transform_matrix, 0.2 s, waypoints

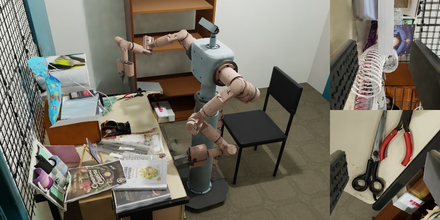R 447 -500 142, -1 0 -100, 50 -86 0, 59. L 366 343 41, 100 -5 0, 0 0 100, 40. Camera 875 1533 1292, -28 -77 -56, -94 34 0
right matrix: 0.864 0.504 -0.006 0.447 0.504 -0.864 0.000 -0.500 -0.005 -0.003 -1.000 0.142; gripper: 0.059
left matrix: 0.052 0.004 0.999 0.366 0.999 0.004 -0.052 0.343 -0.004 1.000 -0.004 0.041; gripper: 0.040

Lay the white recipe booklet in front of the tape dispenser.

right gripper: 0.060
left matrix: 0.049 0.004 0.999 0.395 0.999 0.004 -0.049 0.342 -0.004 1.000 -0.003 0.043; gripper: 0.034
